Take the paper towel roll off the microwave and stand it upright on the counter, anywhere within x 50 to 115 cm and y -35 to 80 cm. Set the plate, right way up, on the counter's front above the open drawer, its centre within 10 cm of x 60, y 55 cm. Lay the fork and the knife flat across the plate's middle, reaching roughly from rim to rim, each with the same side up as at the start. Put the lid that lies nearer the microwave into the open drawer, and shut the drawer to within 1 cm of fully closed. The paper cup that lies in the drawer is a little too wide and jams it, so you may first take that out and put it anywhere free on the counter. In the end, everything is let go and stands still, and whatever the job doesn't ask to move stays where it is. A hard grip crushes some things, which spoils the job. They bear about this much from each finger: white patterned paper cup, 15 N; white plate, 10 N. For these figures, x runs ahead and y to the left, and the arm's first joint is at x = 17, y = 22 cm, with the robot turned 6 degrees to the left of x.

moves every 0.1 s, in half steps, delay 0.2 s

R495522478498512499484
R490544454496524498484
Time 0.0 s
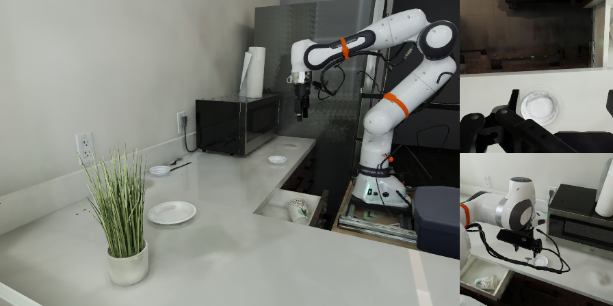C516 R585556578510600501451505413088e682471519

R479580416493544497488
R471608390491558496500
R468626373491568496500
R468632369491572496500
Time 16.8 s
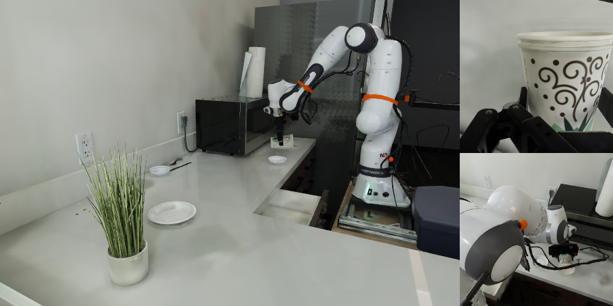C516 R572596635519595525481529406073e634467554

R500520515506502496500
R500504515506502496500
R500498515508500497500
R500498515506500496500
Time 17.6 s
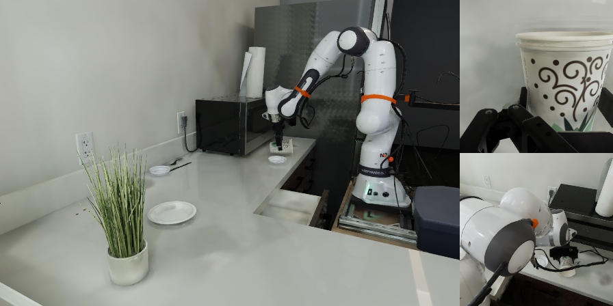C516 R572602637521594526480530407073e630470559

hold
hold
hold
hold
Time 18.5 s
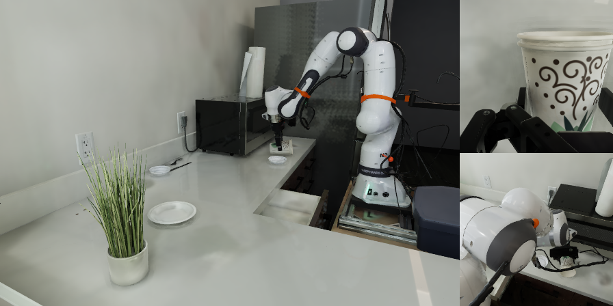C516 R572603638522594527480531407080e630470560

hold
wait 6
R495466491
R490432484
R479408460
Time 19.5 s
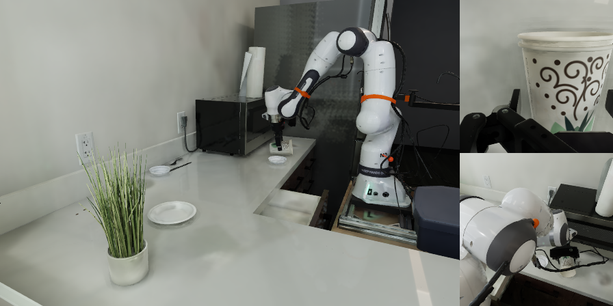C516 R572603638522594527479531407087e630470559

R469396433498500505500
R461430383498498510500
R459466345496496514500
R465504312497496516500
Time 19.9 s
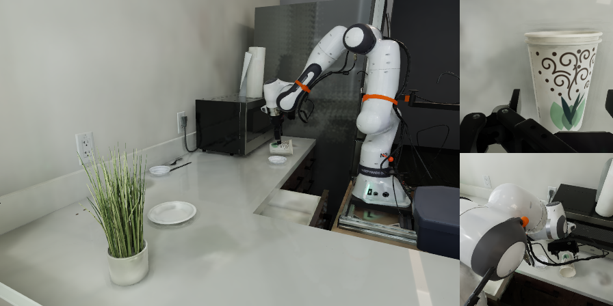C516 R569591634522593529479533408087e634467553

R470522297496500518500
R473526309497500521500
R472522325499500522500
R480516361500500520500
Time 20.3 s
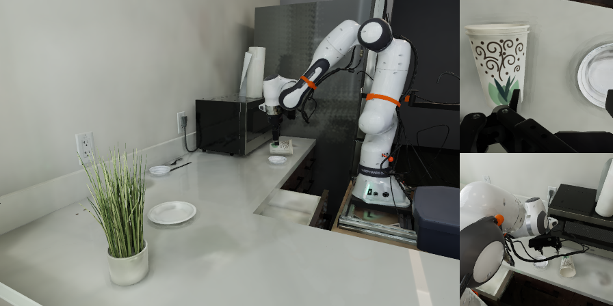C516 R562589609517594529479532408087e640465542

R483512389499502517500
R490508431498502514500
R493506462497502512500
R493504481496502509500
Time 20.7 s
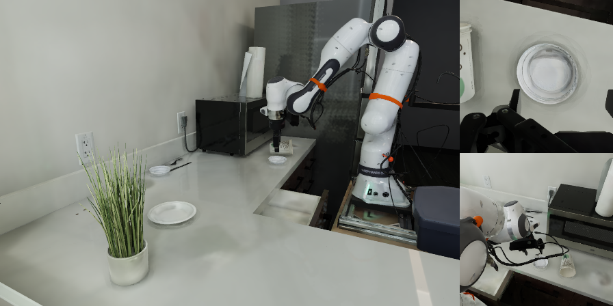C516 R559591589511595530479532408087e645464535

R493506486496502509500
R491506487496502509500
R492506488494502508500
R496504489495502506500
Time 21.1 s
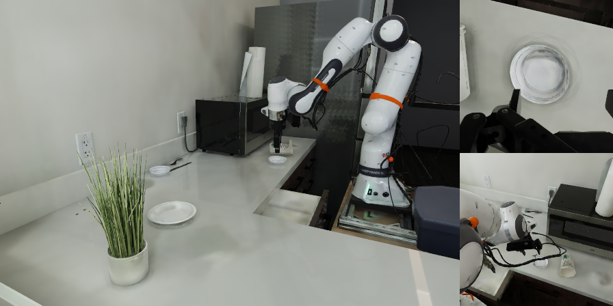C516 R559592587510595531478532408087e646464534

R499502493
R499498497
hold
hold
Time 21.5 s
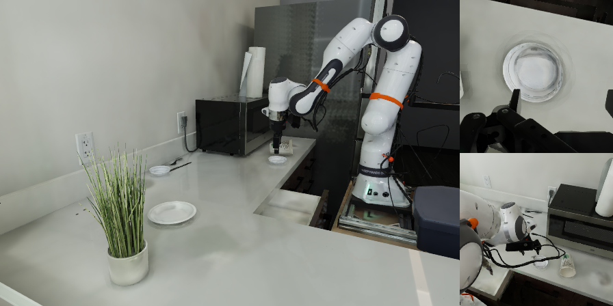C516 R558592586507596529475529408087e646464534

hold
hold
R498528504501498498460
R498550508501500498460
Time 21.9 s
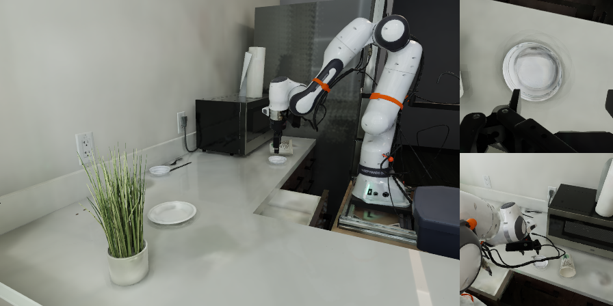C516 R558592586507596528476529408087e646464534

R498564510501500498460
R495568515501500498460
R493564515503502499463
R492554514503502499473
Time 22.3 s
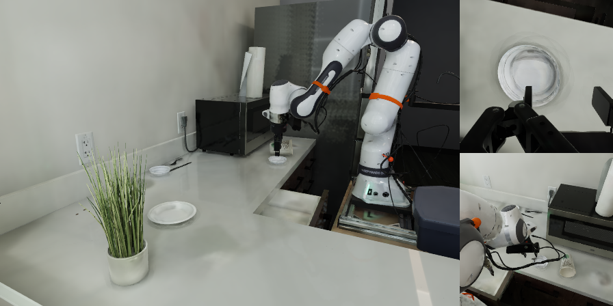C516 R559597586506596528477528407060e644464535

R492544512503502499483
R491534511503502499492
R491528511
R492526512
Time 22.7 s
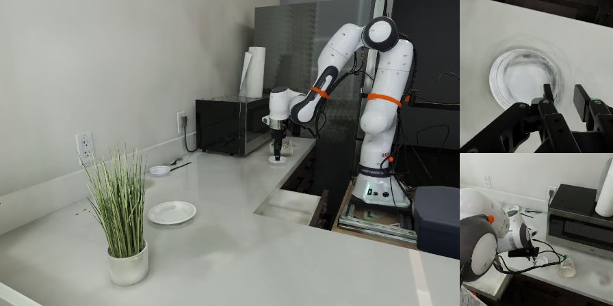C516 R559603587507596527477528407028e639465539

R492526512
R492528514
R492524512
R491520511
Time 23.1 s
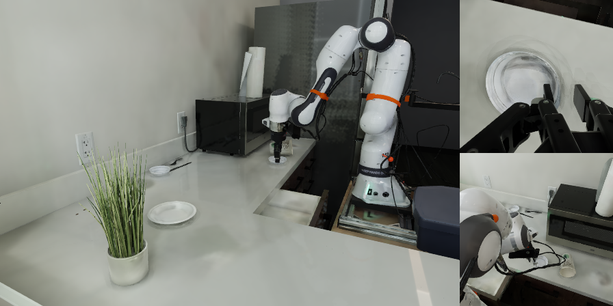C516 R559606587507596527477528407028e638465541

R491514509
R489512510
R489510510
R489510510
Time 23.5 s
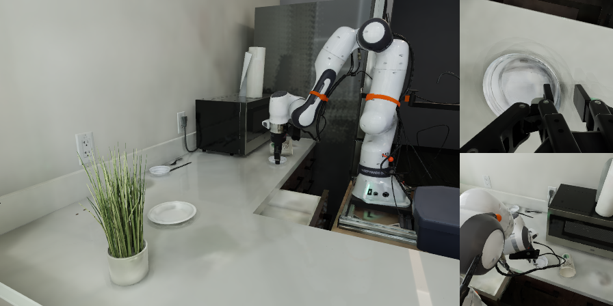C516 R560608587507596527477528407028e636465542

R490508508
R490506507
R494504504
hold
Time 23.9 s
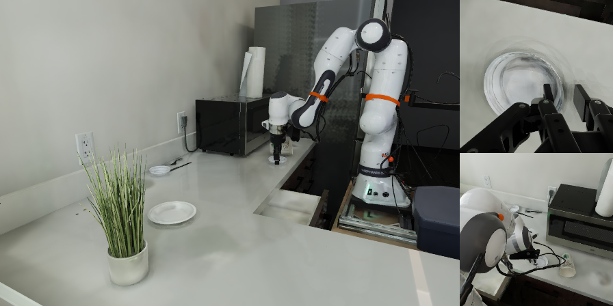C516 R559608588507596528476529407028e635466543

hold
hold
R503496499
R503496499
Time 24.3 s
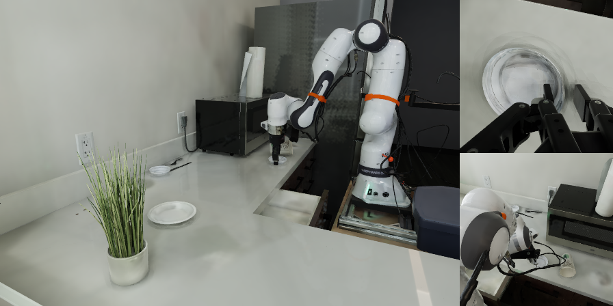C516 R558609588507596528476529407028e634466544

R503496499
R503496499
R504496502
R504496502
R504496502
R503496499
R503496499
R504498500
R504500500
R505500498
R505500498
R505500498
R505500498501500498472
R503500499501500498472
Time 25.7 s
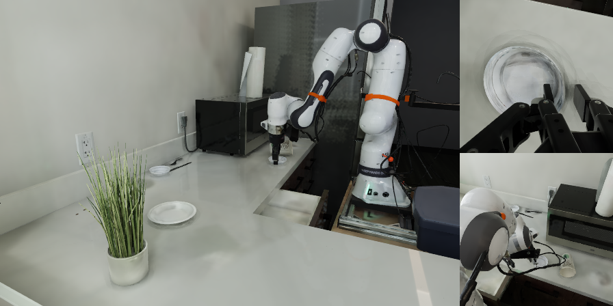C516 R558609589507596528476529407028e634466544

R503500499501500498475
R501498498501500498485
R500498500500500500494
R500498500500500500495
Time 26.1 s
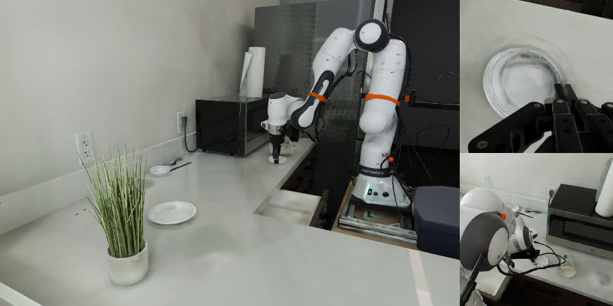C516 R558609588507596528476529407005e634466544

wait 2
R499470497
R500440496
R500420467
R500412438
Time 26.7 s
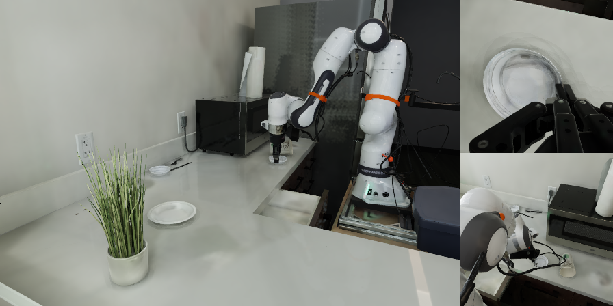C516 R559607589508595529476530408004e636466543

R502436389
R508466352
R515492329
R518506321
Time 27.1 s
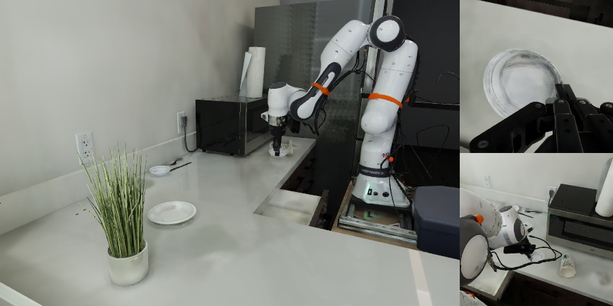C516 R558597580508595529476530408004e644464535

R516510320
R514508324
R510508324
R508508323
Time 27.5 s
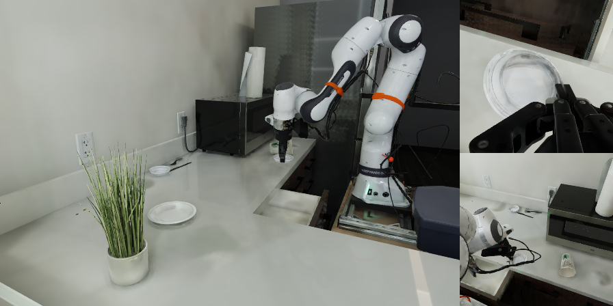C516 R560597553508595530478531407004e650464527

R507508321
R504506317
R500512313494504499496
R497518309493504497496
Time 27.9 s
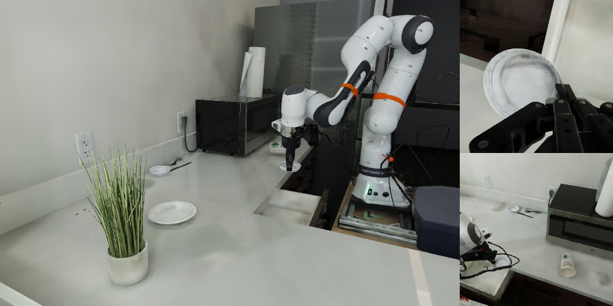C516 R563598528506595531478532408004e653465524

R495554328491506496496
R494586350492506494496
R490632397492504494496
R487668428488504492496
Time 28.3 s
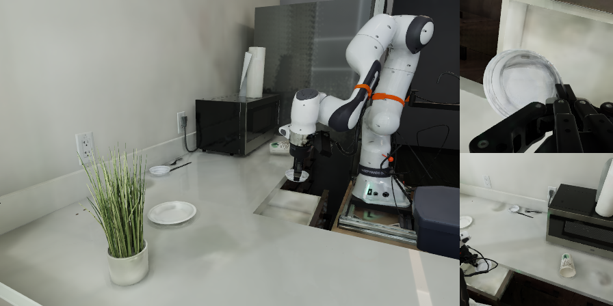C516 R565601504504594533477533408004e647465523

R486688445484506491496
R488696455483506490496
R489674457484506491496
R490650460488506492496
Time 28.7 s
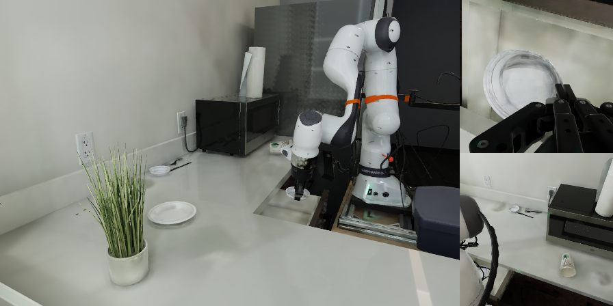C516 R564622498504594534478534409004e620471530

R489614462491506496496
R485588465492504498496
R485558469493502501496
R486538474493502501496
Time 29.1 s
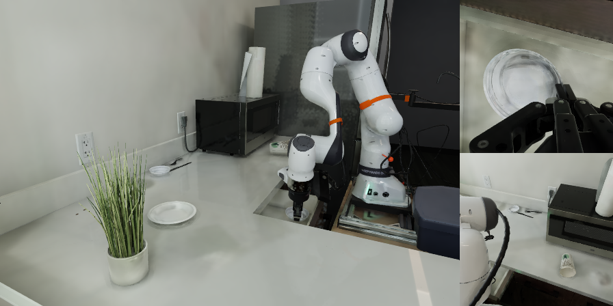C516 R565639497508594532477533408004e602481533

R488526477493502501496
R489520480493502501496
R491518481493502501496
R493518481493502501496
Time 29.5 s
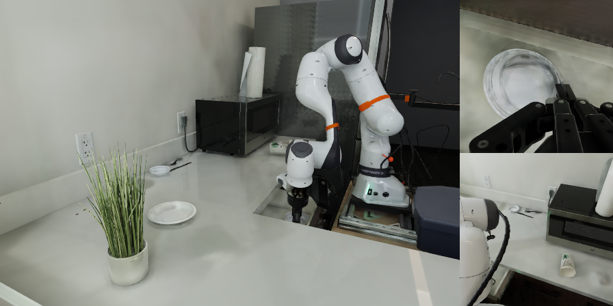C516 R564642496508595532477533408004e597485533

R494518484
R496514489
R498510495
R499504497
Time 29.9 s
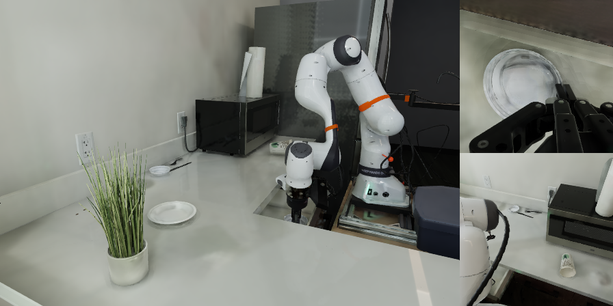C516 R563644494507595529476530408004e596485532

hold
R500496500
R499496502
R501496503
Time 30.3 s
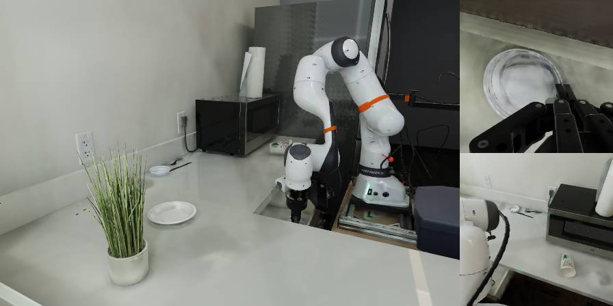C516 R563645493508596528476529407004e595487532

R501496503
R501496503
R501496503
R501496503
R501496503
R501496503
R501496503
R501496503
R502496501
R504498502
R504498502
R504498502
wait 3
R501500498500500500522
R501500498500500500522
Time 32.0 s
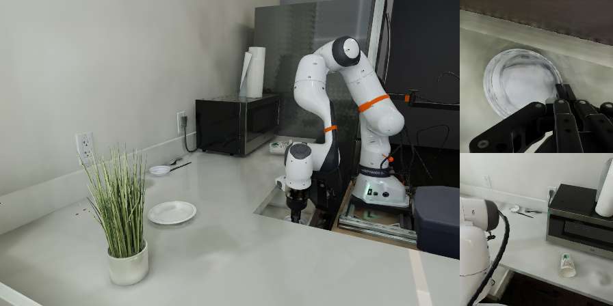C516 R563645493507596529476530408004e596486532

R501500498500500500520
R501500498500500500511
hold
hold
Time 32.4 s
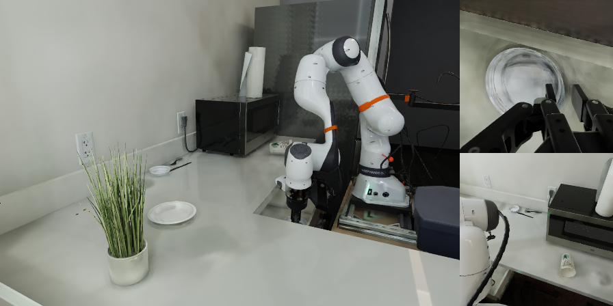C516 R563645493507596529476530407025e596486532

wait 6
R499472493
R496442485
R496392480503506503500
R497350488505508504500
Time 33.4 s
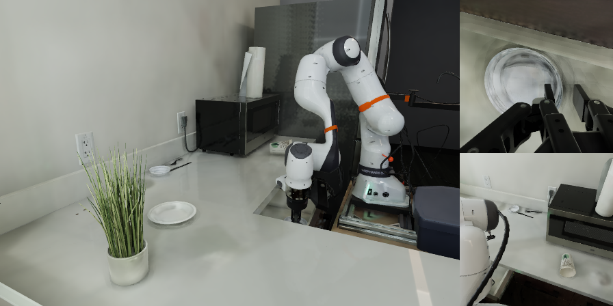C516 R563644492507596528476529407026e597485532

R509336491507508508500
R521336497508508510500
R561378482510510511500
R595418464510510511500
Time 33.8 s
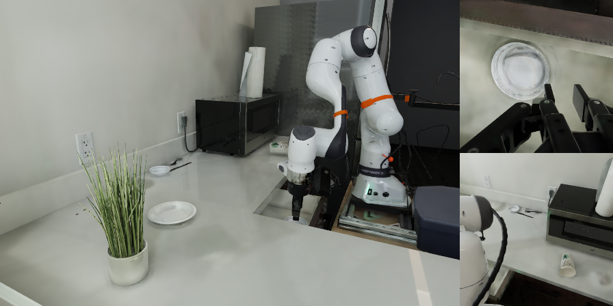C516 R562626486505596527470528409026e610476530

R620458449509510509500
R631480439507512508500
R610514447506512507500
R583540459505510504500
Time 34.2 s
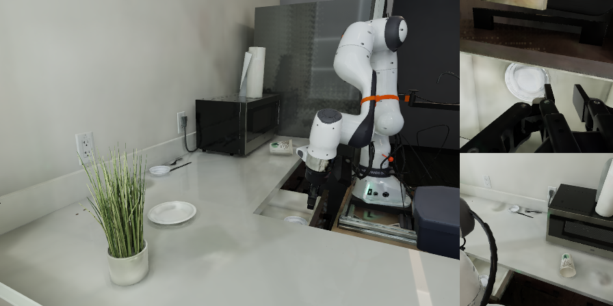C516 R575614478500595531464529411026e628468525

R543566478502508501500
R515588487
R480584500498502499500
R457574507499500502500
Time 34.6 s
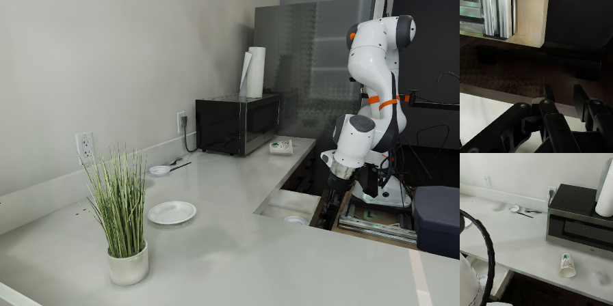C516 R587617473495594535459530414026e631468522

R424548516502498510500
R401526523503494517500
R387512530505492522500
R371504542507492527500
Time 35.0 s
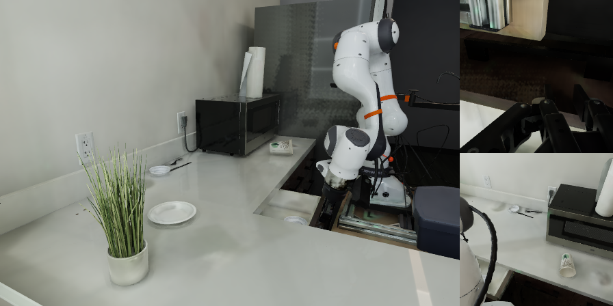C516 R582626478491593537458530414026e619472522

R359500550508490530500
R354498554510490531500
R353498556510490531500
R355498557512492532500
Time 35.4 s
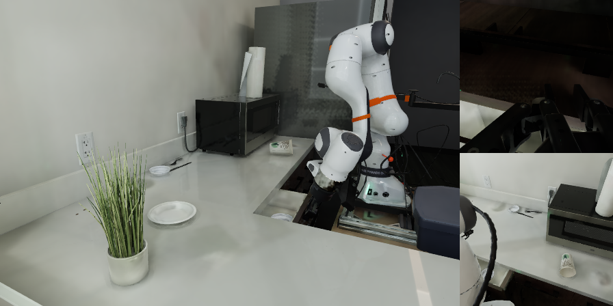C516 R568627485477589539458527413026e616474522

R368498552512492527500
R379498548513494526500
R402500537511496518500
R417502528510498511500
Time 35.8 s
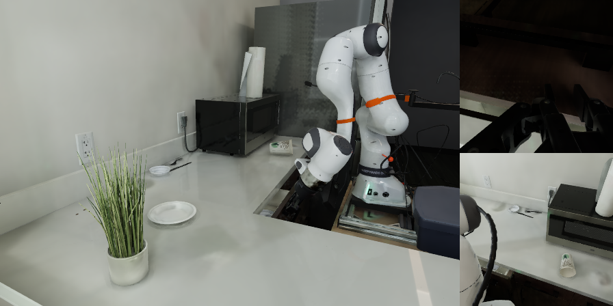C516 R551626493462583540458524412026e612475524

R431504521508500506500
R436504519505500504500
R446504513505498502500
R454504510
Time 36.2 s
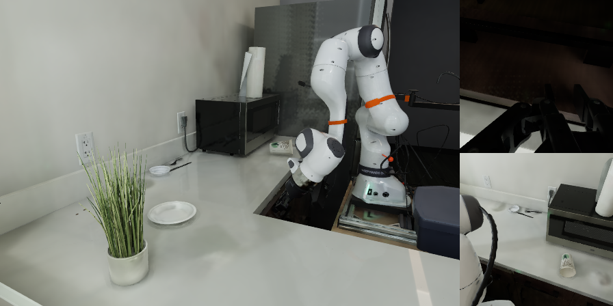C516 R543626497458580542458523413026e610476525

R462504507
R466506507
R466506507
R468506507
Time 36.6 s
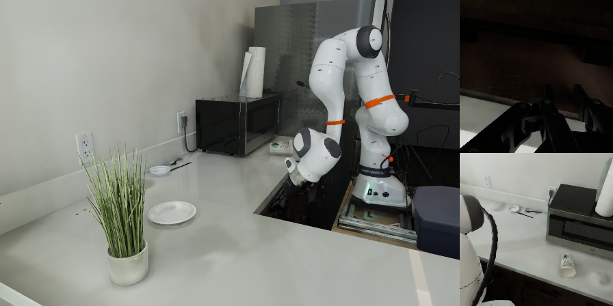C516 R541626498457580542457523413026e609477525

R476506504
R486506502
R495504502
hold
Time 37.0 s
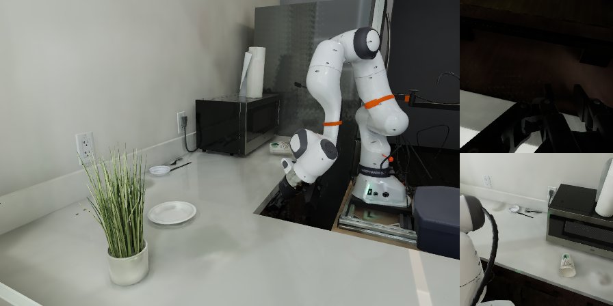C516 R537626498456579543458524413026e607478525

hold
R500498504
R500498504
R523478493500500500474
R548458482500500500474
